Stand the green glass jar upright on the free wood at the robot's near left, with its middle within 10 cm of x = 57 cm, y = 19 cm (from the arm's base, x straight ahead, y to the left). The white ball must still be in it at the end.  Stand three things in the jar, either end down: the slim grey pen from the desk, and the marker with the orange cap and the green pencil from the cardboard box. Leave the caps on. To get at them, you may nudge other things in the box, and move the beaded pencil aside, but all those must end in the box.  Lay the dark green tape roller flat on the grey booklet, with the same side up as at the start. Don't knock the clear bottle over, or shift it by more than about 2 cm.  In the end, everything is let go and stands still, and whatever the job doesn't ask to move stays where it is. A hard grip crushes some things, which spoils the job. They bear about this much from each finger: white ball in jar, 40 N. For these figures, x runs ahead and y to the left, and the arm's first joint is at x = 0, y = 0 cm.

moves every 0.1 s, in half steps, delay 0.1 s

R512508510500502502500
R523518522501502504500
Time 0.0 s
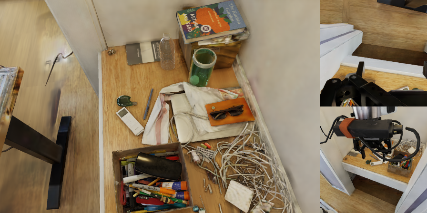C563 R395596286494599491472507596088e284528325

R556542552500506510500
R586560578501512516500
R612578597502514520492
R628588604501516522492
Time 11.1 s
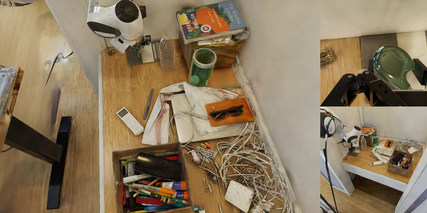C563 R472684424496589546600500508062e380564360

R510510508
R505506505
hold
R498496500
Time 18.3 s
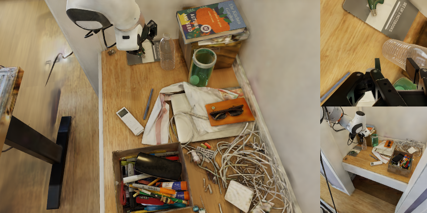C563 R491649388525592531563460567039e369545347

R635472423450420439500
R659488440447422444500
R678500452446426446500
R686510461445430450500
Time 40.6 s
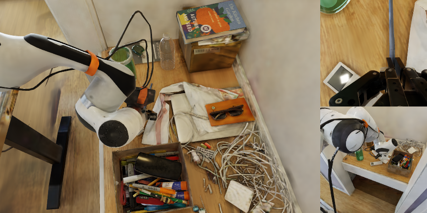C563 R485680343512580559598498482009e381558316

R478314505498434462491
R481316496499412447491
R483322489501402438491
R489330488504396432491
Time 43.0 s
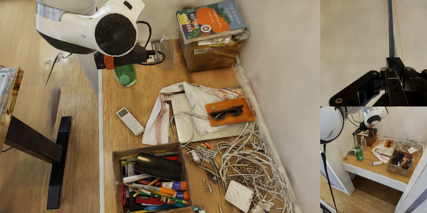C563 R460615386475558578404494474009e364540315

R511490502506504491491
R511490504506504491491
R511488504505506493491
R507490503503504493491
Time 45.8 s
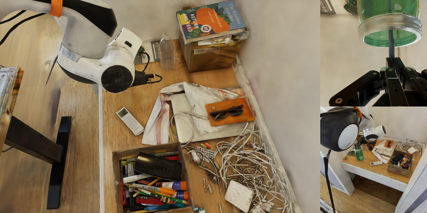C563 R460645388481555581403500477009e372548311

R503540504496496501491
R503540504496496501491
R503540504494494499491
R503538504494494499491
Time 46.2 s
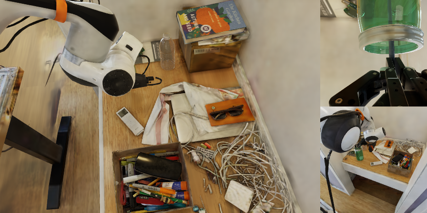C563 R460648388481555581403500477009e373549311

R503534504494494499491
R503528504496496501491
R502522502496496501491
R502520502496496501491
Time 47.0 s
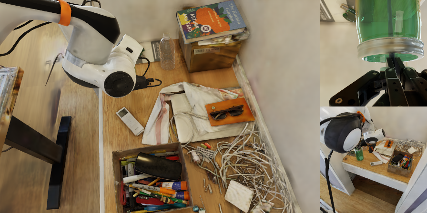C563 R459652389480556580403500476009e374550311

R509504502
R508500498
R506498499
hold
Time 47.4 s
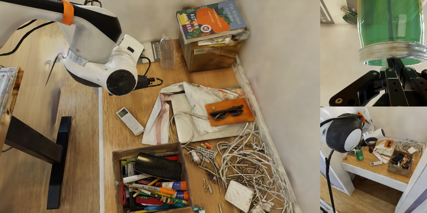C563 R460653389480557580403500475009e375551312

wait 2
R496498501
R496498501
R496498501
R496498501
R496498501
R496498501
R496498501
R496498501500500502514
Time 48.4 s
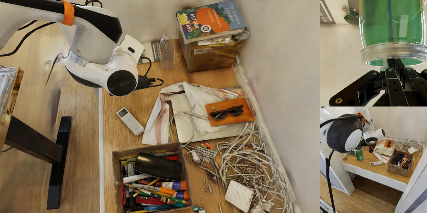C563 R461653389480557580403500476009e375551312

R496498501500498502513
R496498501500498502513
R498498500500498502505
hold
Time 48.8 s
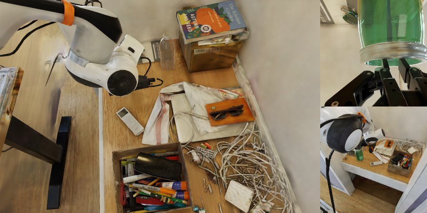C563 R460653389479557580403499475022e375551312

hold
hold
hold
hold
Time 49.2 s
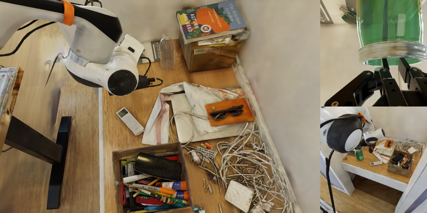C563 R460652389479557580403499475022e375551312

hold
hold
hold
hold
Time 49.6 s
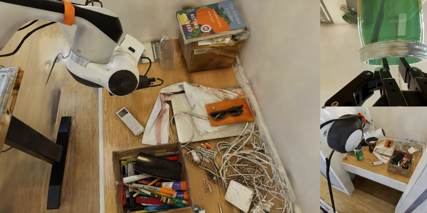C563 R460652389479557580403499475022e375552312

R501482496
R501464494
R506428472496500493500
R510396449491498488500
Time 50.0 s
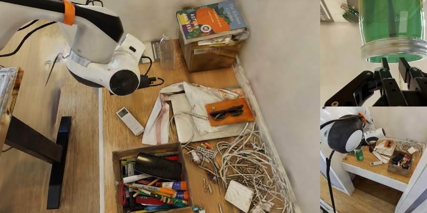C563 R461650389479556580403499474022e374550312

R517408398479492470500
R523432356468486454500
R523462328460480445500
R523482317457476440500
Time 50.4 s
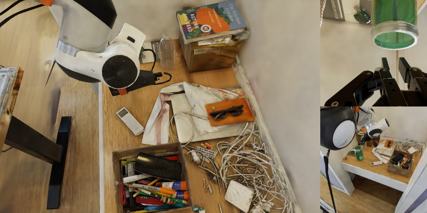C563 R467638372485569571406513468022e368544312

R525494317455472440495
R528500320453470440495
R527502325449466443495
R527500325448464446500
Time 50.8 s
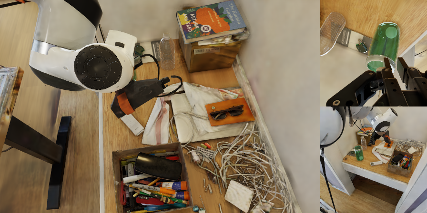C563 R473637344498586552418528450018e362540311

R525502325447462450500
R525504325445462452500
R525516325446460458500
R523524328445460462500
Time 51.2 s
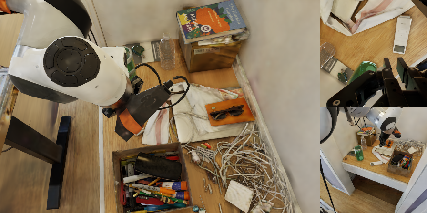C563 R480638318512596527436528429017e359538311

R524538332448460466500
R525550337449462470500e500512461
R528566343452464475500e512526449
R532578348455464479500
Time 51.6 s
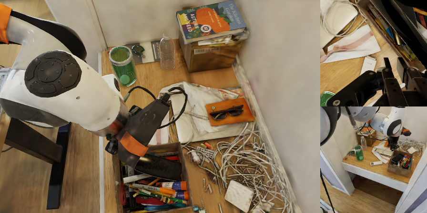C563 R484644291523597501453512413017e360539307

R534588362459466482500
R536590370462468483500
R534572401471474488500e529554445
R532554428478480490500e522548448
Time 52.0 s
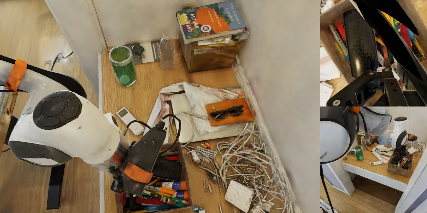C563 R487657269529594484466494406017e364546300

R527526464488488490500
R522508487498494490500
R517496503502496491500
R512490510503498493500
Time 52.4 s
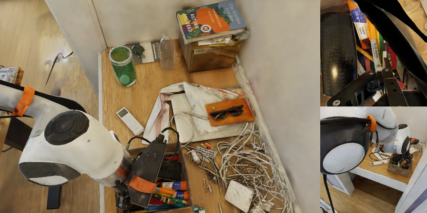C563 R490661263531593479470489405017e366550296

R510492510503498493500
R506496509503498495500
R503498505503498495500
hold
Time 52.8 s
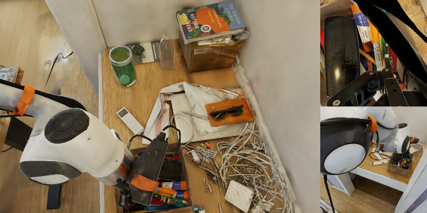C563 R491660264533592480471490405017e366550296

R496502503
R495504503
R495504505
R497502505
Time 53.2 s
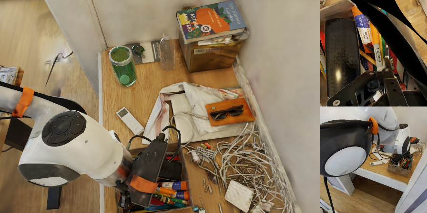C563 R491660264534592481471491405017e366550295

R496500503
hold
R498496498
R498496498
R498496498
R505504495
R511512492
R521524485
R530536479e519548463
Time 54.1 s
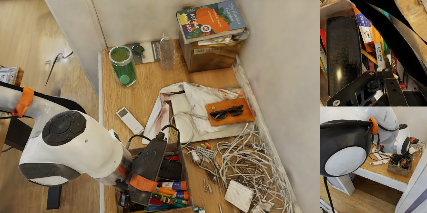C563 R491661265534592481471491405017e366551294

R538542476e524558456
R538542478
R530532479504504501500
R525526484503506504500
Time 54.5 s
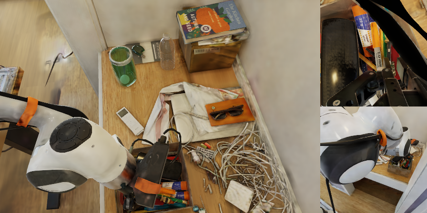C563 R494665263535592481474490404017e368555291

R522522489503506504500
R521522492e510540471
R519524492e510542469
R516522490
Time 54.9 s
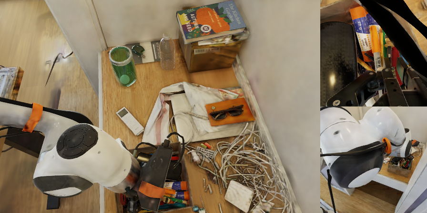C563 R496668262535592482474491404017e369559288

R514524487502506502500
R514524487500506502500
R512518491501506504500
R511514494500506502500e507526486
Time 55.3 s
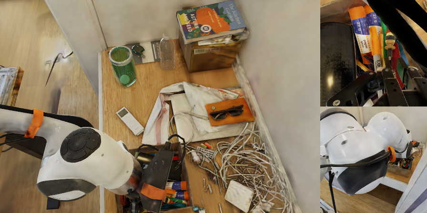C563 R497670261535592482475491404017e369562285

R511510494500506502500e506522489
R509508494501508504500
R507510492503508504500
R507508492501508504500
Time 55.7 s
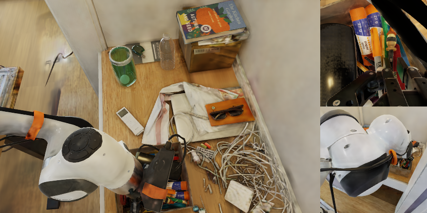C563 R497670261535592482474491404017e369563284

R505508495500506502500
R504506497
R502504500
hold
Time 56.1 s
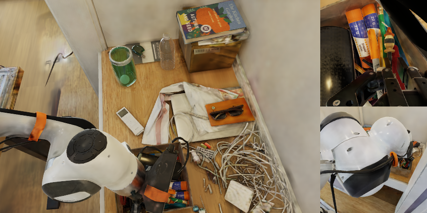C563 R498671260534592481472491404017e370564284

hold
hold
hold
R500498500500500500483
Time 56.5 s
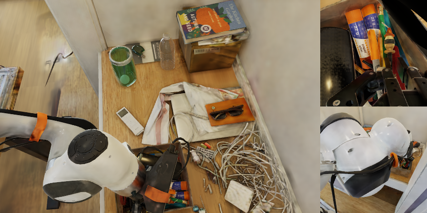C563 R498672260534592481472491405017e370565284

R498498500500500500483
R498498500500500500486
R498498500500500500494
R498498500500500500494e493506487
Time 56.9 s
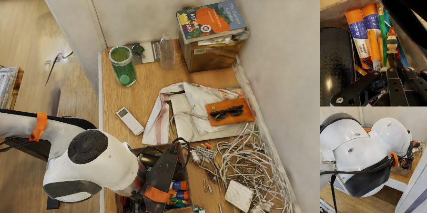C563 R498672260534592481472491405006e370565284

R498498500500500500494e493508485
R498490498498496500494
R494486493496494499494
R489486488485484495494
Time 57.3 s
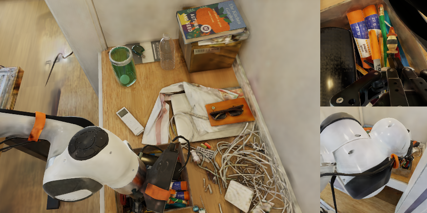C563 R498670261534592480472490404006e369565283

R483486485476474493494
R477488486472468492494e475470497
R468490486469466490494e474464501
R462494485467466490494
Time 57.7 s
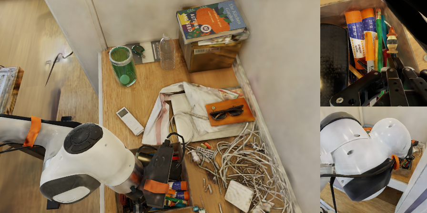C563 R498669258540588473485477404006e368564283

R461498488469466490494
R464498495478474492494
R471500500485482495494
R478500505489486496494
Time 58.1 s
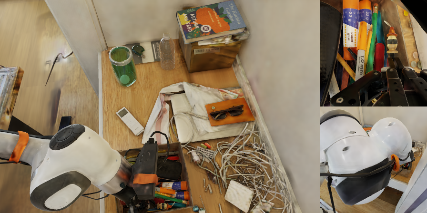C563 R495671254547582467496465406006e366562282

R483502508491488496494
R484506510491490496494
R484508510493490497494
R484504510498494498494
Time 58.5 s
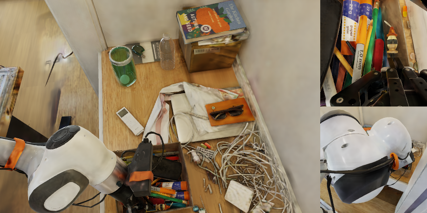C563 R494672254550579465500460408006e367562283

R486498511
R488494511
R488494511
R488494511
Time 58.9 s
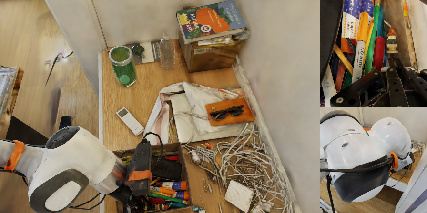C563 R494673254550579465500460409006e367561283

R489494508
R491494506
R495496505
R496498503
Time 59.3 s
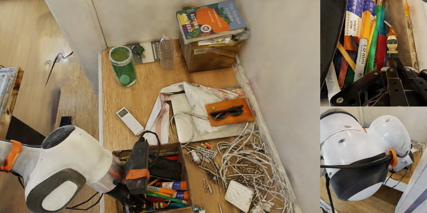C563 R492672255551579466501460408006e366560284

hold
hold
R502504500
R504502499
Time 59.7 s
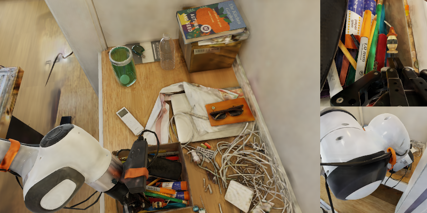C563 R492672255551579466501460408006e366559285

R504502499
R504502499
R504502499
R504502499
R504502499
R504502499500498500514
R504502499500498500511
R504502499500498500511
R504502499
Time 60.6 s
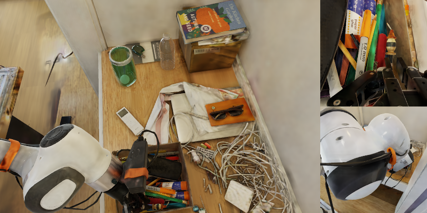C563 R492672255551579466501460408017e366559285

R495488505
R488474511
R465454528504502497500
R442436545507506496500
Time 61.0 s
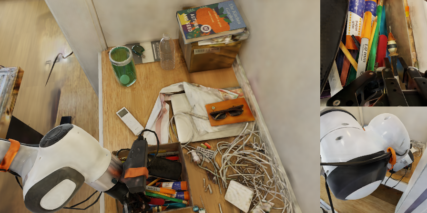C563 R492670256552579467502460408017e365557285

R413440571518516490500
R392450588528522486500
R391466582526524488505
R398478570525522491505
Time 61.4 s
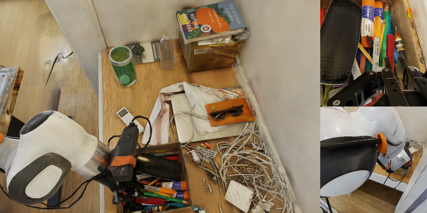C563 R484664267556578472493471405018e361550289

R425486542515516495500
R448488523508510498500
R467490509504506499500
R477490505
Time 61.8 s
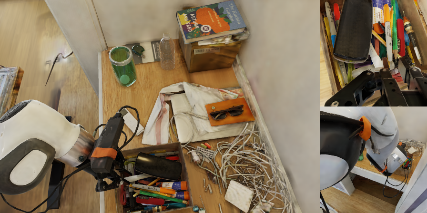C563 R477663272556579474487477403022e357544292

R482490502
R482490502
R486490501
R490492500
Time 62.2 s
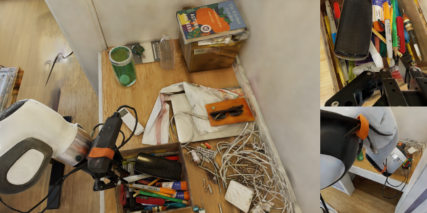C563 R476662273556579474486478403022e355544292

R494496501
hold
hold
hold
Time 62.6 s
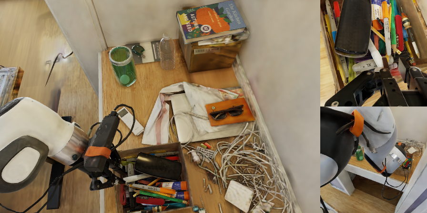C563 R475661273556579474486478403022e355543293

hold
R504502499
R504502499
R504502499
R504502499
R504502499
R504502499
R509508496
R515512493
R528526488
R539536482
R541540481
R541542483
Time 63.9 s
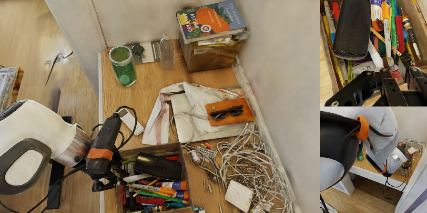C563 R476663272556579474485479403022e356544291

R540540486
R538536488
R532528489
R529524490494496501500
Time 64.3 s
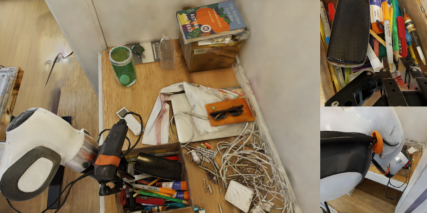C563 R480668270556579475485480403022e359549288

R525524491494496501500
R524524489494496501500
R520522490
R520522490
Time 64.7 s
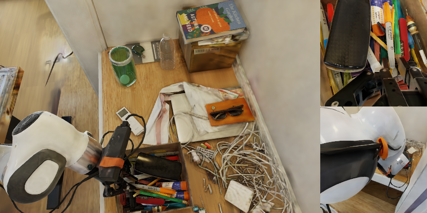C563 R482670269556579475486480403022e360552286

R519520492
R517516492
R515514493
R513512493
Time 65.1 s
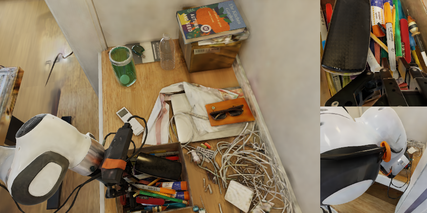C563 R483671269557579476486480403022e361553286

R511510494495498503500
R509510494495498503500
R507510496
R506508499
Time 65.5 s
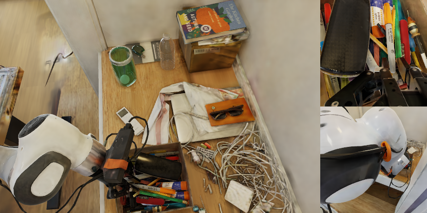C563 R484672269556579475486478403022e362554286

R504504497
hold
hold
hold
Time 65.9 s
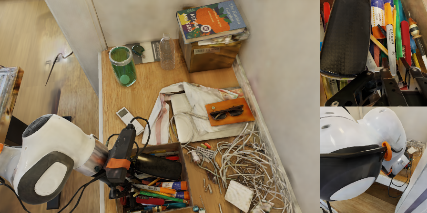C563 R485672268556579474487477403022e363554286

hold
hold
hold
R496500503500500500478
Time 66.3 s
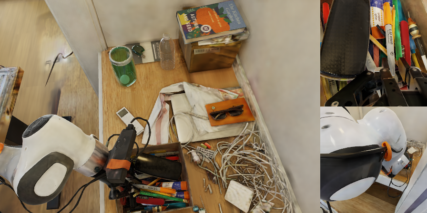C563 R485672268556579474487477403022e363554286

R497500505500500500478
R497500505500500500481
R497500505500500500491
R497500505500500500492
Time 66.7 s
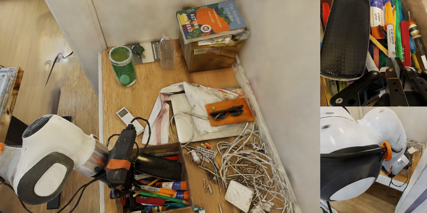C563 R485672268556579474487477403008e363554286

R497500505500500500492
R497494505500500500492
R497486505
R496456511
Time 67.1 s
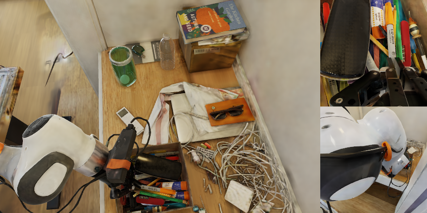C563 R485672268556579474487477403008e363554286

R495428515
R492390528504502499492
R486362540506504499492
R472354563526514499492
